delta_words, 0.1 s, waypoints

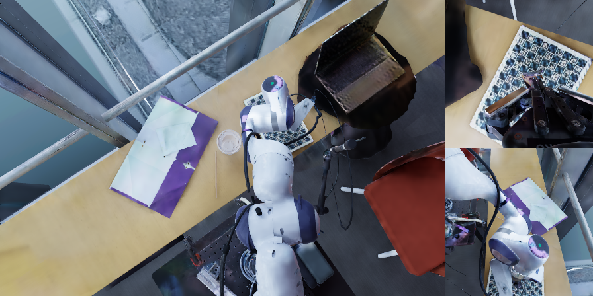R 283 1345 315, 30 94 -17, -58 4 -81, 4. Camera 1430, 1 99 15, 100 -1 0

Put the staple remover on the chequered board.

R left 8 down 19 away 3 ccw 1 tipleft 3 open 19
